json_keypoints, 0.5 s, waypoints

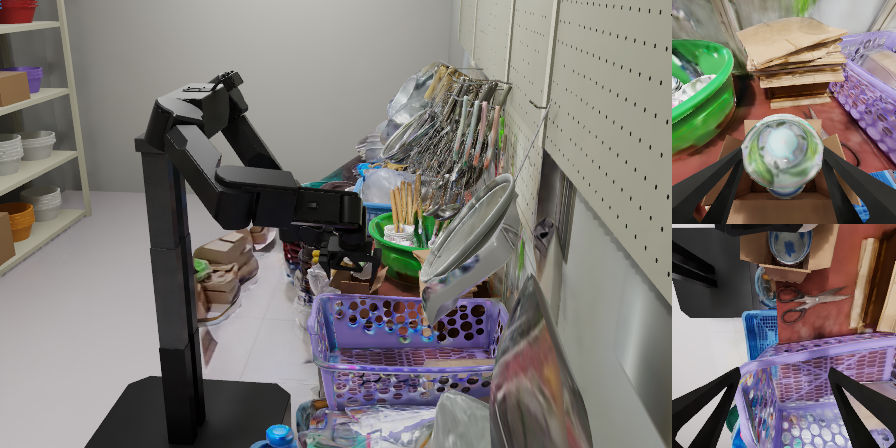R 450 -306 188, 0 17 -99, 100 0 0, 99. L 461 -102 137, 86 -10 -50, -12 -99 0, 82. Camera 579 -1761 853, -11 93 -34, 99 11 0
{"right": {"points": [449.9, -326.0, 306.1, 390.5, -306.1, 187.6, 509.7, -305.7, 187.9]}, "left": {"points": [358.1, -90.5, 196.7, 455.4, -153.1, 136.6, 467.3, -51.4, 137.0]}}

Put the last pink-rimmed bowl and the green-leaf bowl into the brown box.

{"right": {"points": [450.2, -326.2, 305.8, 390.4, -306.2, 187.4, 510.2, -305.9, 187.6]}, "left": {"points": [352.8, -91.7, 165.6, 449.0, -149.7, 101.5, 459.4, -54.1, 102.9]}}
